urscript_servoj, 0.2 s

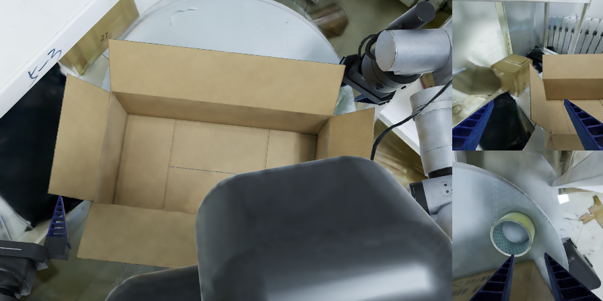R joints -28 -22 -3 -68 -32 81 -53, 388 -289 96, 15 14 -98, -64 -74 -20, 47. L joints 65 47 11 -135 9 -17 61, 240 323 362, 92 -26 -29, -28 -96 -2, 103. Camera 96 31 1196, 19 -4 -98, -18 -98 0
servoj([-0.4822, -0.3909, -0.0599, -1.1871, -0.5557, 1.4114, -0.9302]) # right
rq_move(140) # right
servoj([1.1430, 0.8252, 0.1963, -2.3491, 0.1556, -0.2933, 1.0716]) # left
rq_move(0) # left

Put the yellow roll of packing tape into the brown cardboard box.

servoj([-0.5063, -0.3837, -0.0520, -1.1138, -0.5527, 1.3707, -0.9555]) # right
